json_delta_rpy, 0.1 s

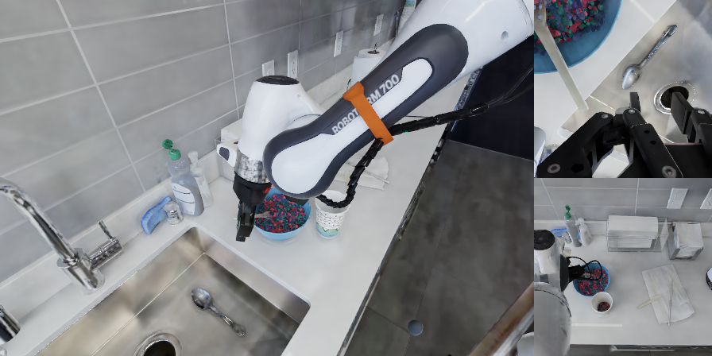R 522 370 117, 7 26 -96, -86 50 7, 36. Camera 156 507 584, 67 -39 -63, -53 -85 -4

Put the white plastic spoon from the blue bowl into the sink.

{"arm": {"position": {"x": 8.4, "y": -6.6, "z": 7.3}, "rotation": {"roll": 1.3, "pitch": -0.9, "yaw": 3.5}, "grip": 0.41}}
